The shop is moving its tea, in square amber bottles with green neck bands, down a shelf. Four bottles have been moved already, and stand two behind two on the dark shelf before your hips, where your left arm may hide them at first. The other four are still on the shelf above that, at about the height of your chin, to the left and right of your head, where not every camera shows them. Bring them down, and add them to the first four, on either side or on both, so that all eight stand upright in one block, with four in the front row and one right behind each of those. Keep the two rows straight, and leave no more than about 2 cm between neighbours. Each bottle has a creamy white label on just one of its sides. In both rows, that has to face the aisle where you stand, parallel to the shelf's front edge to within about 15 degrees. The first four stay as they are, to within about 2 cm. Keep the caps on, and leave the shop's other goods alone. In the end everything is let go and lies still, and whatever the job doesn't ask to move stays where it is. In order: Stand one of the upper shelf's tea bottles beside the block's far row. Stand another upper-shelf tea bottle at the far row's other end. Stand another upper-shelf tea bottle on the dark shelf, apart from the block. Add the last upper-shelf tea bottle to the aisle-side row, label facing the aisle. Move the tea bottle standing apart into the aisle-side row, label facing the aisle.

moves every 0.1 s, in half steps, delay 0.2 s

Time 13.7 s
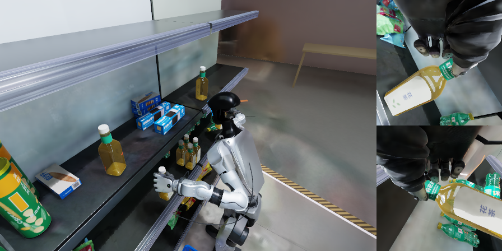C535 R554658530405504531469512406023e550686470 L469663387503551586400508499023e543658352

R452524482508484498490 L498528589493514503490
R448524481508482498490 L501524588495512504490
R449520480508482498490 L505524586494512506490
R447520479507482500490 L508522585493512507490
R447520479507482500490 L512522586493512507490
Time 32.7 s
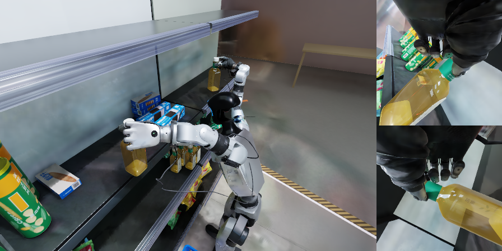C535 R537581522401501487512520403024e565624487 L458580355453559566412478458023e533602355

R563508540498550496490 L545564512496534491490
R560508536498550496490 L537572521496536491490
R561510534498550496490 L533574526496536491490
R557514534499550494490 L526576533496534491490
R555518533499550494490e491514506 L523576538496534491490
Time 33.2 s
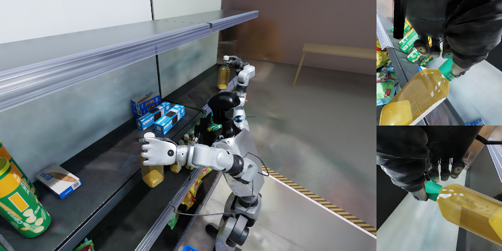C535 R552581530403500524477519405024e568624487 L470591352467558574405478476023e541613350

R553522531500548496490e489520510 L519576541495534492490
R555524530499548497490 L519576545495536492490
R553528529502548497490 L517574548494534494490
R547534530499550497490 L517574548494534494490
R541542528499548497490 L516572553494534494490
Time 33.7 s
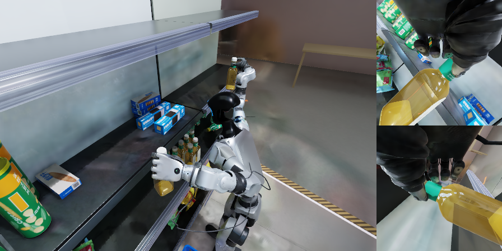C535 R566585537418502557444519419023e569628489 L477607355482558580403478494023e546627347

R542544527501548498490 L516570553494534494490
R539552525501548498490 L517568556494534494490
R538554522503546499490 L517568556494534494490
R534560517502542501490 L519566557494532494490
R538562515502542501490 L519564559494532494490
